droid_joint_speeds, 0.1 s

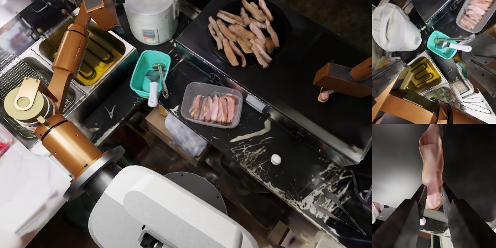R joints 13 62 -13 -71 104 70 43, 604 -222 203, 17 4 -98, 21 -98 -1, 16. L joints 2 57 -80 -117 -117 148 -62, 355 444 421, 25 -3 -97, -68 -72 -16, 84. Camera 11 8 980, 28 17 -95, 51 -86 0

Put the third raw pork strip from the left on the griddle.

[-0.08, 0.01, -0.09, -0.25, -0.13, -0.20, 0.26, 0.84, 0.00, 0.00, 0.00, 0.00, 0.00, 0.00, 0.00, 0.00]
